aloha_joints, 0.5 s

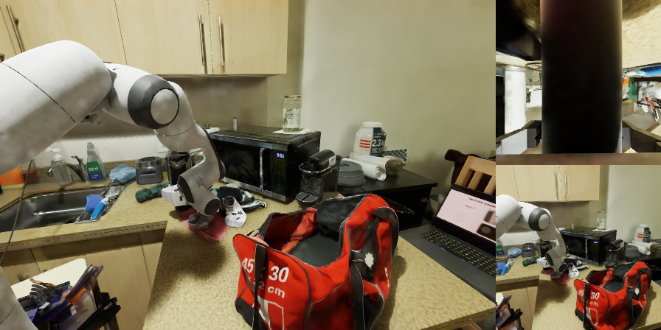R joints 11 57 16 -100 107 111 64, 532 440 124, 5 100 0, -100 5 0, 78. Camera 162 -434 515, 63 71 -33, 74 -67 -3
[0.193, 0.994, 0.287, -1.738, 1.859, 1.938, 1.111, 1.00]

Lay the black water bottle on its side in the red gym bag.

[0.190, 0.984, 0.287, -1.749, 1.860, 1.938, 1.111, 0.49]
